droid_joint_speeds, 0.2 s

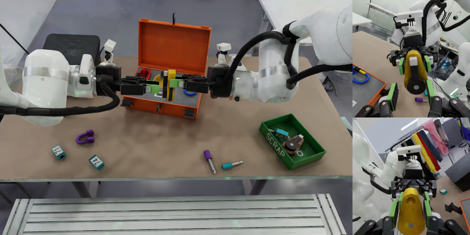R joints 36 8 -17 -137 110 95 -113, 439 1 215, 0 100 9, 86 5 -50, 42. L joints -15 1 0 -140 -98 104 114, 436 47 198, 0 -100 -10, -87 -5 50, 47. Camera -135 12 713, 66 -3 -75, -2 -100 2

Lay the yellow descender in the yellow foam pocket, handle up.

[0.00, 0.00, 0.00, 0.00, 0.00, 0.00, 0.00, 0.99, -0.01, -0.03, -0.01, -0.09, -0.03, 0.00, 0.07, 0.18]
